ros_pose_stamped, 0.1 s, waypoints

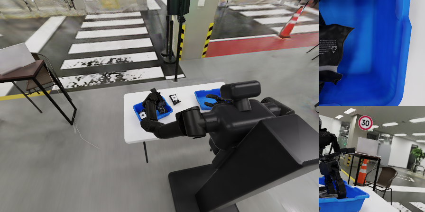R 403 -59 226, 52 85 -6, 14 -16 -98, 99. L 536 285 43, 38 -14 -91, 24 -94 25, 71. Camera -338 451 1059, 65 -12 -75, -18 -98 0
right_pose: {position: {x: 0.4030, y: -0.0587, z: 0.2259}, orientation: {x: -0.718, y: 0.125, z: -0.251, w: 0.637}}
right_gripper: {position: 0.0985}
left_pose: {position: {x: 0.5361, y: 0.2852, z: 0.0432}, orientation: {x: 0.967, y: 0.144, z: 0.182, w: 0.099}}
left_gripper: {position: 0.0710}

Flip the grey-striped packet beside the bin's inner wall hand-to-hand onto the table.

right_pose: {position: {x: 0.4092, y: -0.0323, z: 0.2292}, orientation: {x: -0.691, y: 0.136, z: -0.178, w: 0.687}}
right_gripper: {position: 0.0984}
left_pose: {position: {x: 0.5221, y: 0.2965, z: 0.0979}, orientation: {x: 0.967, y: 0.146, z: 0.185, w: 0.100}}
left_gripper: {position: 0.0537}
